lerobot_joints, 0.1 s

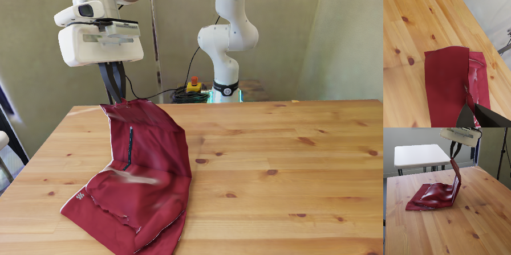R joints -5 11 -35 -98 31 117 -67, 582 -336 219, 39 16 -91, 83 -50 26, 9. Camera 1100 -178 488, -82 0 -57, 3 100 -4
{"j1.pos": -4.7, "j2.pos": 10.7, "j3.pos": -34.7, "j4.pos": -97.6, "j5.pos": 31.0, "j6.pos": 117.2, "j7.pos": -66.6, "grip.pos": 11}

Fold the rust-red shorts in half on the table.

{"j1.pos": -7.0, "j2.pos": 24.3, "j3.pos": -33.1, "j4.pos": -83.2, "j5.pos": 36.9, "j6.pos": 121.2, "j7.pos": -58.9, "grip.pos": 0}
